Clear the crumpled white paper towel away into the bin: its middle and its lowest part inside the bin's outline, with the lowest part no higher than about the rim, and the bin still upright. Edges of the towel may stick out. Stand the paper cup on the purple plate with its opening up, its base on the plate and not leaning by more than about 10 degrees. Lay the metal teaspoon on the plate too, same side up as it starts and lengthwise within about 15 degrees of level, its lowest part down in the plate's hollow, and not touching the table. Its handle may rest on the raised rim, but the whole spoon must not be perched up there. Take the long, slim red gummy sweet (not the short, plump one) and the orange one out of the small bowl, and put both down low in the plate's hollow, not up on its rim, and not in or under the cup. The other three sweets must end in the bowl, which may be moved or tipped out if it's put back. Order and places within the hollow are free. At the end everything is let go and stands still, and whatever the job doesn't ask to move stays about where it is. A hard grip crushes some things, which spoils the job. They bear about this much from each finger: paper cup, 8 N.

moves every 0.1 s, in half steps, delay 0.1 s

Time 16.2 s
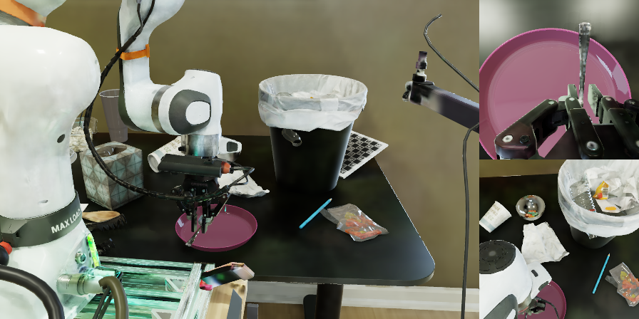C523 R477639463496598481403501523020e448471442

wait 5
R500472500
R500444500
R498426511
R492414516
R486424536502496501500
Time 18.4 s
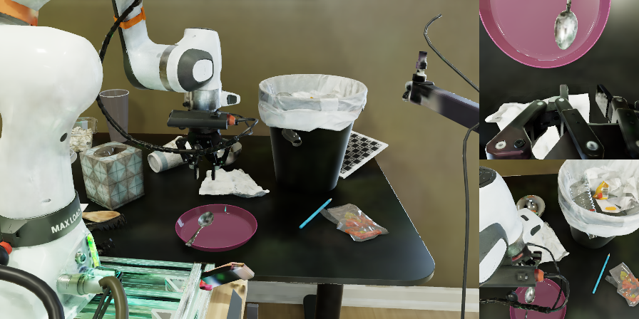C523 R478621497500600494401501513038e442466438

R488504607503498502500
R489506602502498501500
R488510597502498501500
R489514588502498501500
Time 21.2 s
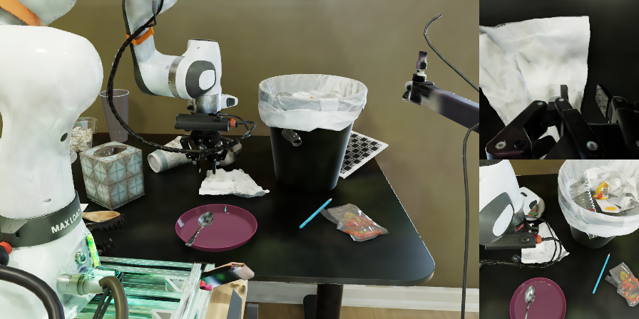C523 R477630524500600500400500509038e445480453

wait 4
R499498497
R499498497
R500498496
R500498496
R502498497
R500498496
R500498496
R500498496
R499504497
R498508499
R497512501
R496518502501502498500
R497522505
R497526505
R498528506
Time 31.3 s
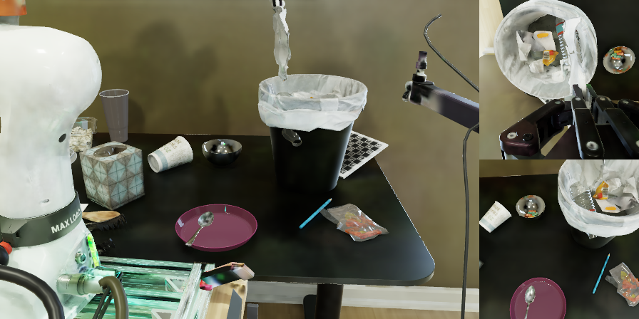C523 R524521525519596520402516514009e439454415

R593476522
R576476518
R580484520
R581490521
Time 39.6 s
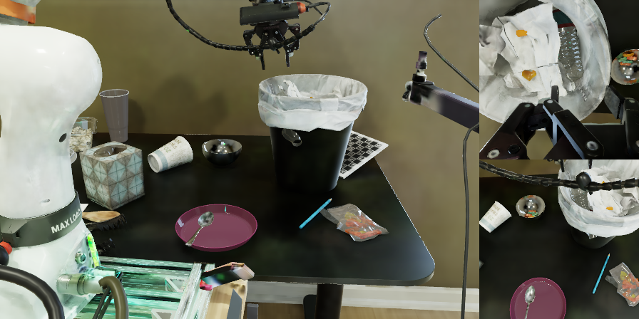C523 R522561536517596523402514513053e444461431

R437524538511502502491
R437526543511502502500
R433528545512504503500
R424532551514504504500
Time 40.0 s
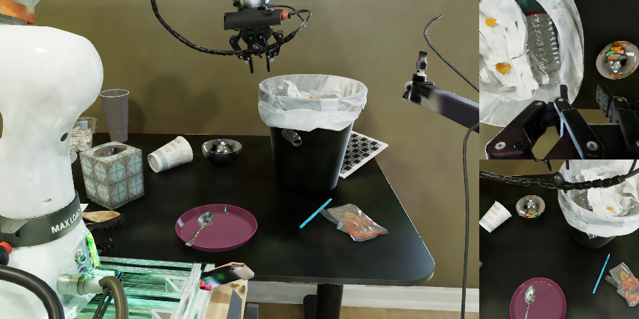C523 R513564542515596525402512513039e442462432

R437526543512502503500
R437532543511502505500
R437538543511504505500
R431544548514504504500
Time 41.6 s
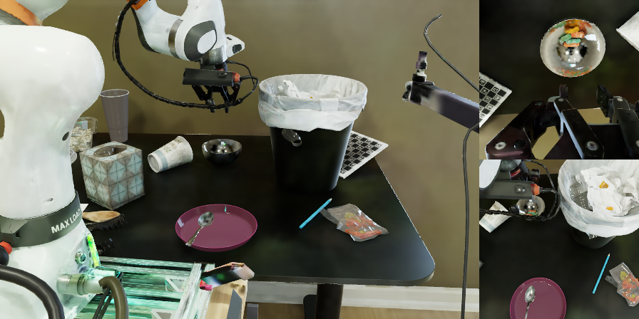C523 R486599561508593536402502519039e442476450

R503564499507498500500
R502562504509496501500
R501558506509496501500
R505544508508496498500
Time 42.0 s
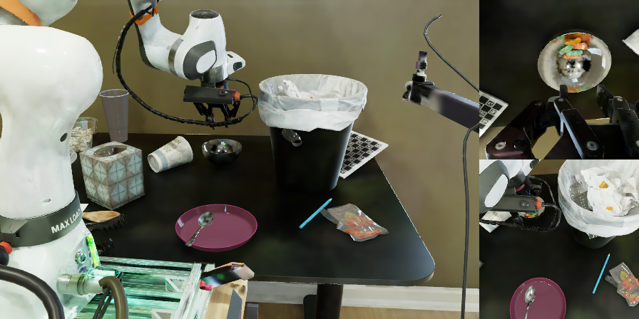C523 R485610560507592537402500519039e445481454

R506534506507498497500
R505526508507498497500
R502522508507498497500
R502520508507496497500
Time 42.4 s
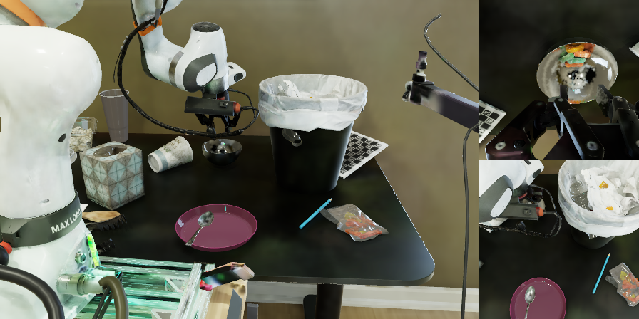C523 R486616560507592538402500519039e448485456

R503518507506496499500
R504518505506496499500
R504516505506498499500
R504514505507498497500
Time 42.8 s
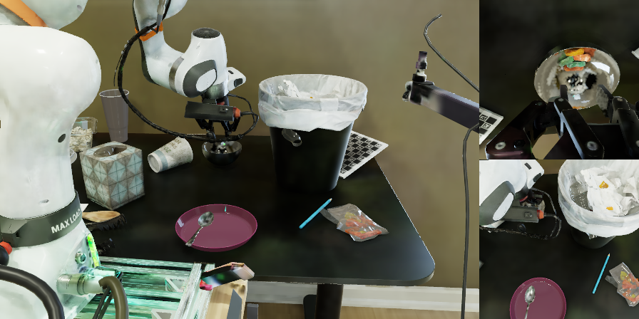C523 R486619560507592538402499519039e449487457

R502508504507498497500
R502504504507496497500
R502498504505496496500
R503496502504496498500
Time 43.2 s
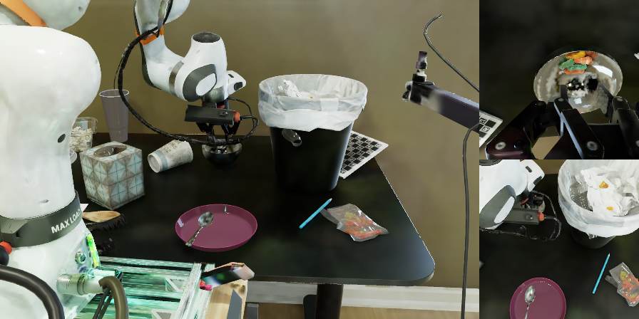C523 R486621561507592539402499519039e449489458

R503494502504496498500
R503496502504496498500
R502496501
hold
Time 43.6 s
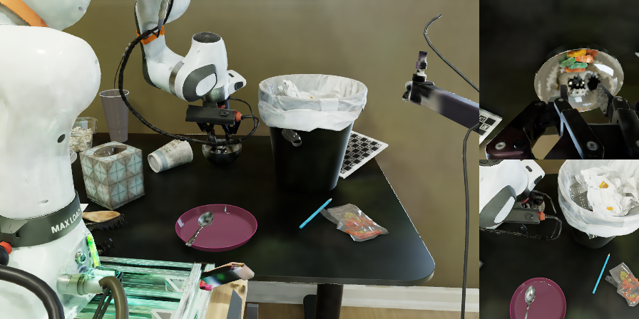C523 R486621561507592540402500518039e450489458

hold
hold
R498500496
R499500494
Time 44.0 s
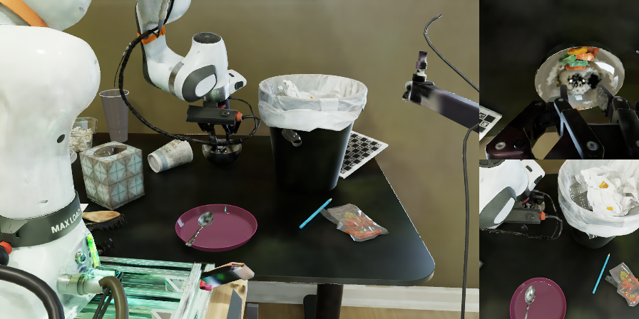C523 R486621561507591541402500517039e450489458

R499500494
R500500496
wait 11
R499520509
R499544521503500502500
R499568531
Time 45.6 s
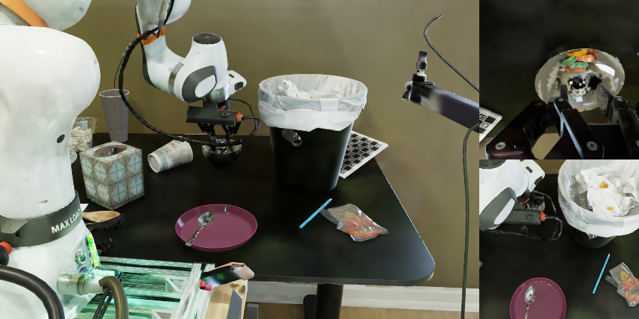C523 R486621561507591540402500518039e450490458

R504582538505498503500
R508576539
R512570541
R513558542
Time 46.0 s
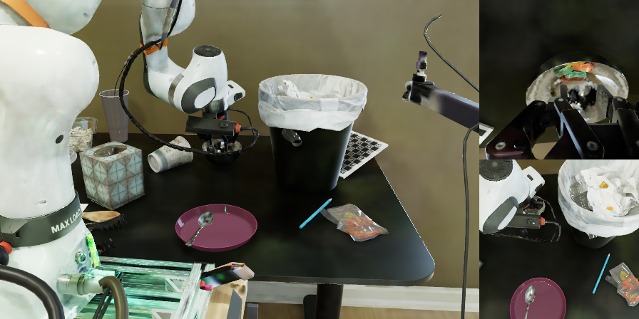C523 R485630563505591541402498517039e453495461

R510548540
R509542537
R507540533
R507538530
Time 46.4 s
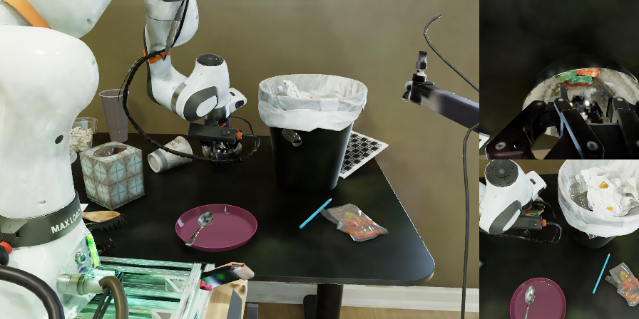C523 R485635566505591542402497517039e454501463

R506536528
R506536528
R504530524
R503528521
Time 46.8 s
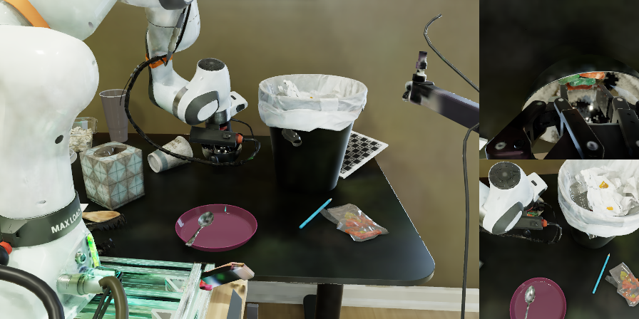C523 R486637567505590542402497518039e455504464

R501526520
R501524517
R502524516
R501522513
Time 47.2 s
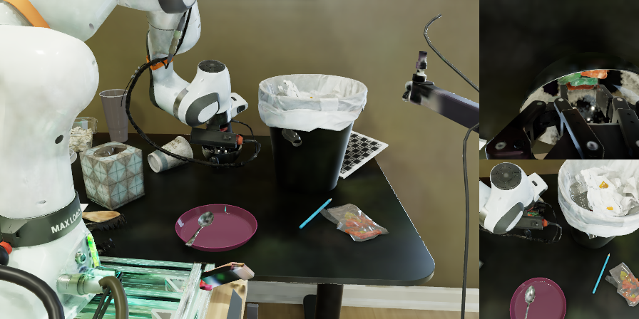C523 R486638568505590543402496518039e455506464

R501522513
R501520513
R500520512
R501520510
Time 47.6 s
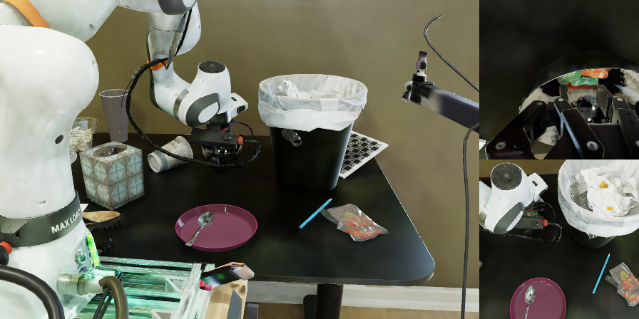C523 R486639569505590543402497518039e455506465

R501518506
R499518502
R499518497
R498518496
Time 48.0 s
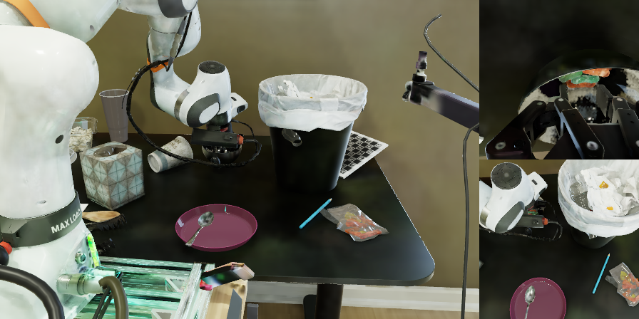C523 R487639571505590544401498516039e455507465

R499518494
R497518493
R497518493
R498518492
R499502494
R499486497
R496476483
R495466471
R494462465
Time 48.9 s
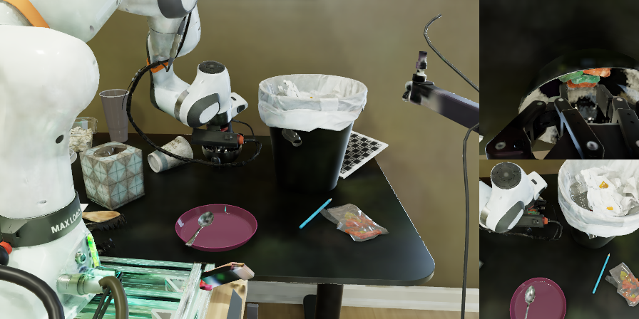C523 R487639571505590544401498516039e454507465

R494460461
R497464465
R497468467
R500482478
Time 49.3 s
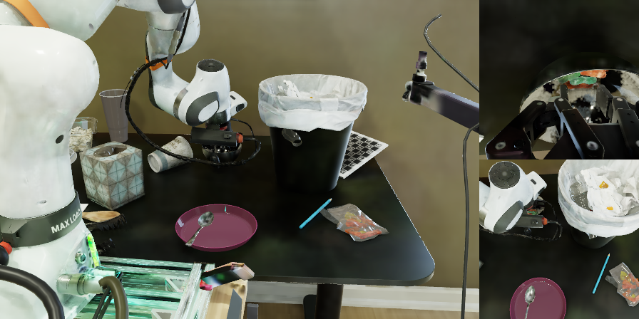C523 R486638569505590543401498516039e454506465

R501494484
R500496488
R503502492
R502506497
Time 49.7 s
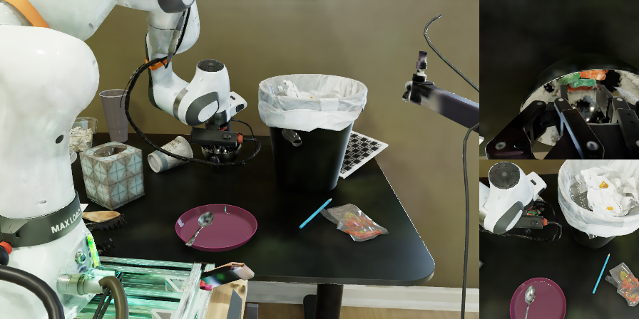C523 R486638569505590543401498516039e454505465

R503508499
R503512502
R502516504
R502518504
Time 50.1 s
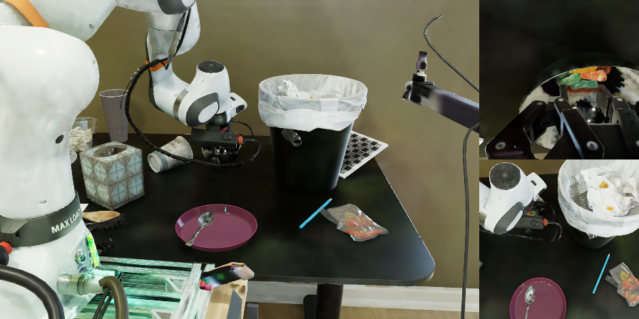C523 R486639569505590543401498516039e454506465

R502518501
R499518497
R499516494
R497516493
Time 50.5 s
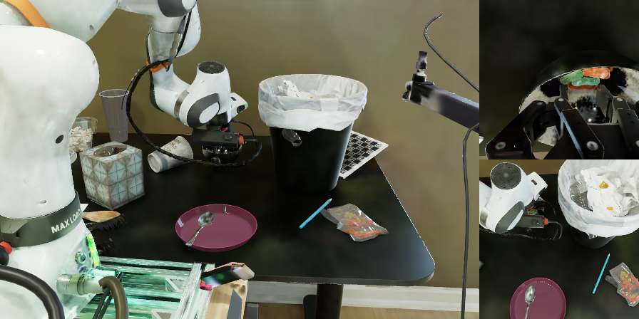C523 R487639570505590543401498516039e454507465

R498516492
R497516491
R497516491
R497516491
R497520491498502503495
R497522491498502503495
R497522491
R499520490
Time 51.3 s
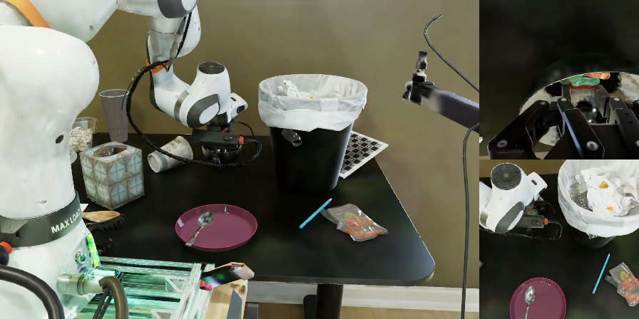C523 R487639570505590544401498516034e455508465

R498520489498502503495
R498520489498502503495
R498520489
R499518490
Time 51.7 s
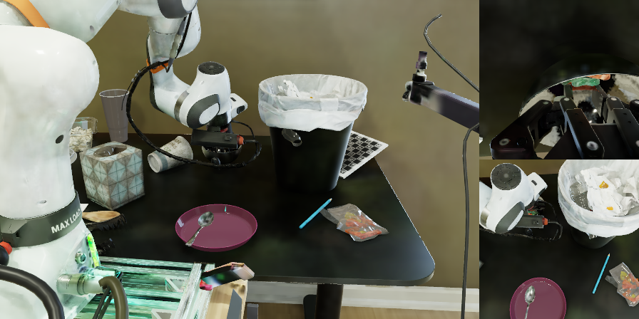C523 R487639570505590544401498516029e455508465

R498518489
R499518490
R499518490
R499518490
R498518489
R498518489
R498518489
R499518490
R498518489498502503492
R498518489498502503492
R498518489498502503494
R499518490
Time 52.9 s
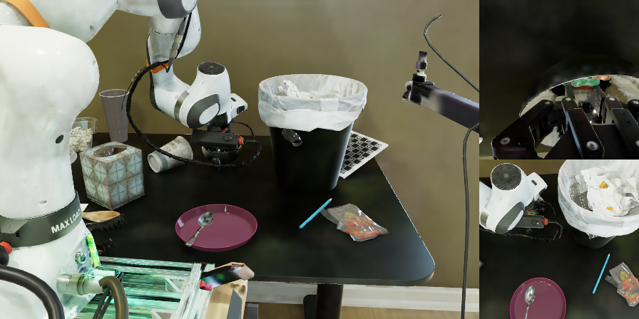C523 R487640570505590544401498516026e454507465

R499518490
R499518490
R499518490
R499518490
R499518490
R499518490
R499518490
R498518489
R499518490
R499518490
R499518490
R498518489
R498518489
R499518490
R499518490
R499518490
R498484489
R498450489
R498416484
R495384478
R492380454492502505490
R489386429490502505490
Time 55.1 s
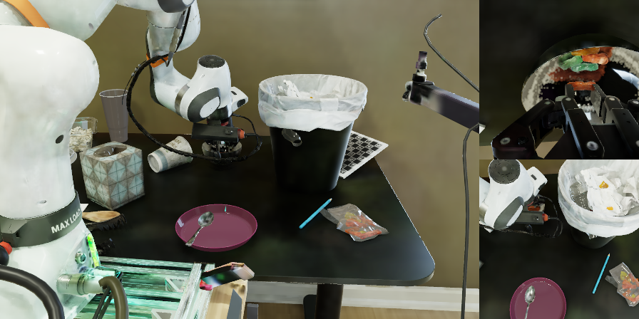C523 R487633572506589545401498515026e454504464

R487414399484502506490
R482438377478504508490
R484458385481504507490
R484468380481504507490
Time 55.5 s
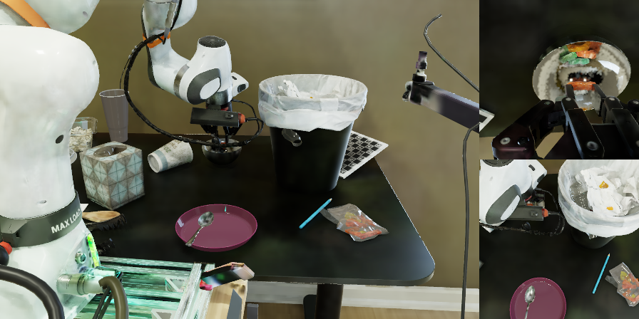C523 R487623564504591540401498514026e452492459

R481474378481504507490
R481478371481502507490
R484474392484502506490
R485472390484502506490
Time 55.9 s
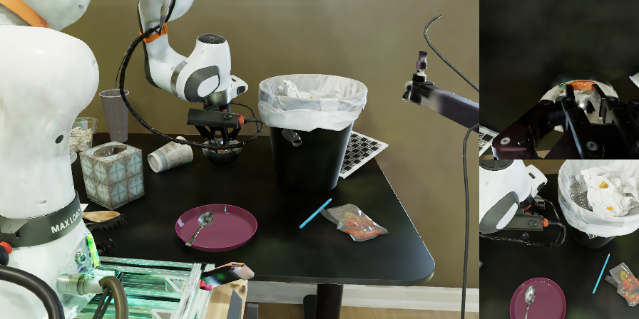C523 R485624551503594533401498514026e451486455

R484472388482502505490
R484474378482500505490
R486472396485500505490
R486472393485500505490
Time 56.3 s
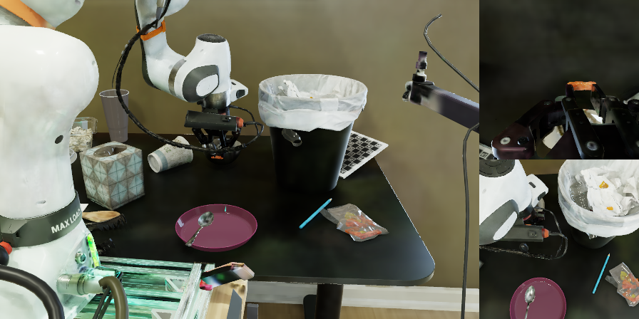C523 R484625539501597526401497515026e451481452

R489472388485500505490
R490474379482500505490
R490474398485500505500
R493474396485498505506
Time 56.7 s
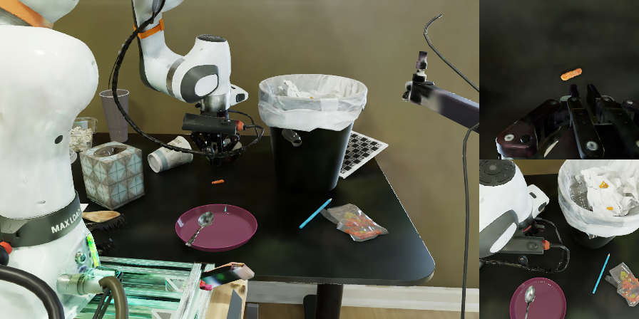C523 R483625527500598519401497515015e450477448

R494474391485498505506
R500500500500500500505
R500500500500500500500
R497498515
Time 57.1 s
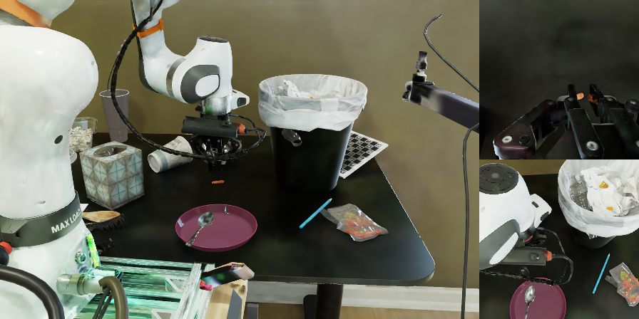C523 R484626519499599514401497514021e450475446

R498498503
R498494499
R500492500
R500490500
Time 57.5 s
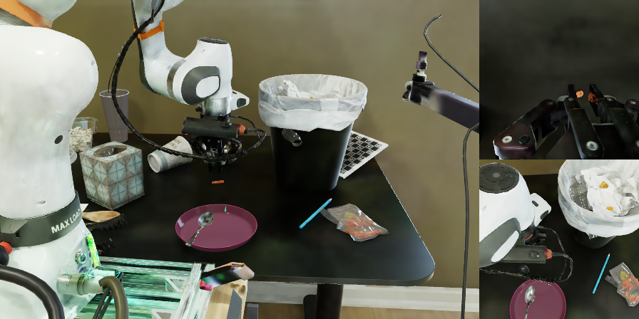C523 R484627520499599515401497514021e450476447

R500490500
R498492499
R498492499
R498492499
R498492496
R499494494
R499496494
R498498492
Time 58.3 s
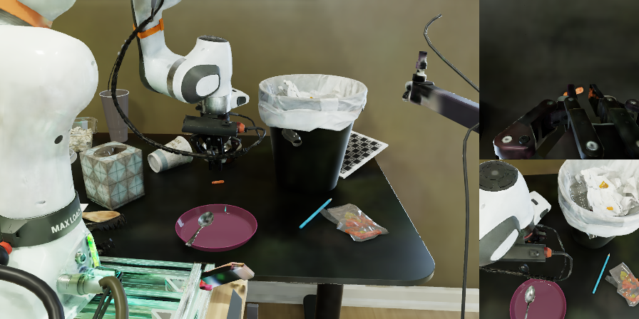C523 R484626521499599515401497514021e450475447

R497500493
R499500494
hold
hold
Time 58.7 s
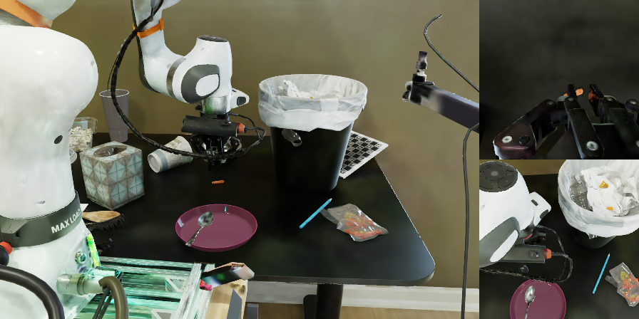C523 R483626520499599515401497515021e450475446

hold
hold
R501506510496492500517
R501512517494482498517
R502520530488470497514
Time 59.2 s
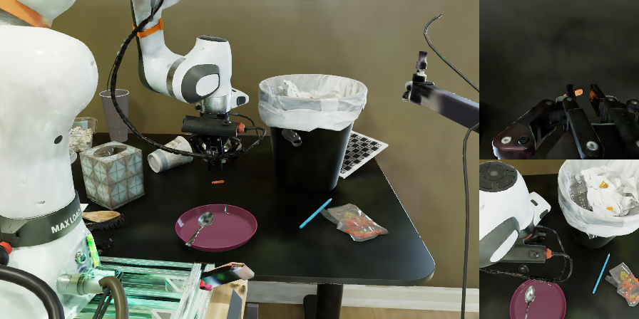C523 R483626520499599515401497513028e450475446

R505526541485464497505
R507528540485470497500
R510534540486470496500
R511538535488470497500
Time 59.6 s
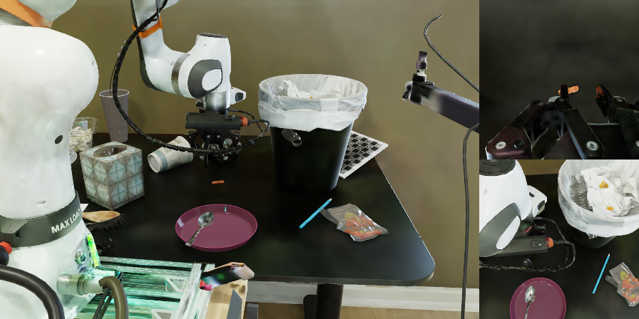C523 R483626523498600510400498501038e450476448

R513536532488472497500
R511534531488474497500
R513530525489478498500
R510528525489478498500
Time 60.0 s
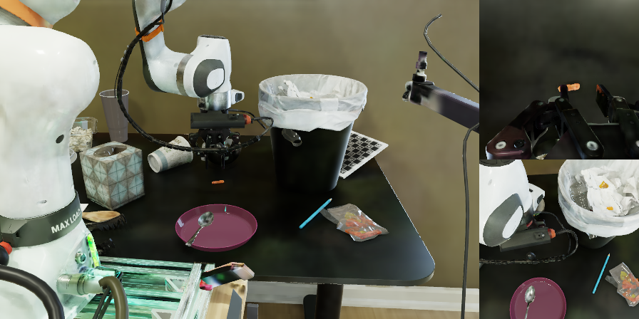C523 R483628526499600505400499490038e450479450

R510528525489478498500
R510530525491476496500
R509528523492482497500
R508526517494486498500
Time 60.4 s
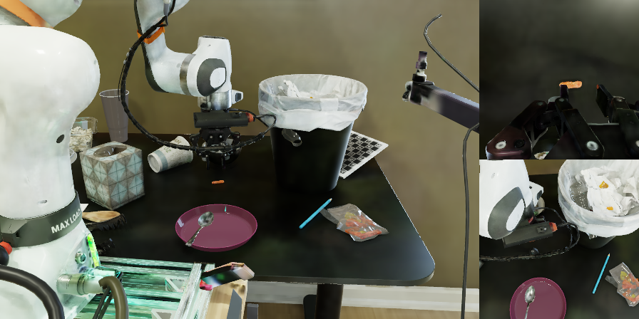C523 R483629528499600503401500483038e450481452

R507522514494490498500
R508520510494490498500
R508518510494490498500
R506518509496492500500
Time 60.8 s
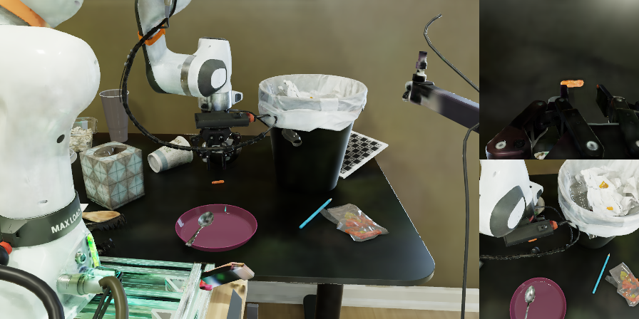C523 R484630529500600502402500481038e450483453

R505516510496494500500
R502514508
R501508506
R498502503
